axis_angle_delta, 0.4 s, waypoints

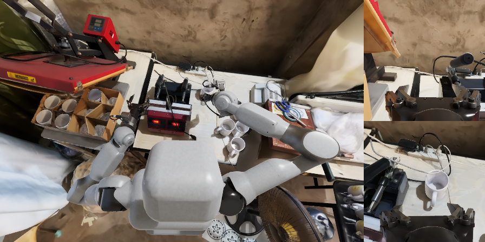R 537 -186 208, 57 12 -82, 15 -99 -4, 88. L 539 208 195, 95 -14 -27, -14 -99 3, 88. Camera 11 -29 1108, 37 0 -93, 1 -100 1

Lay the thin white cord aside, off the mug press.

right position: 2.4 1.6 0.0; rotation: 0.50 0.13 -0.86 18.8; gripper: 7.9
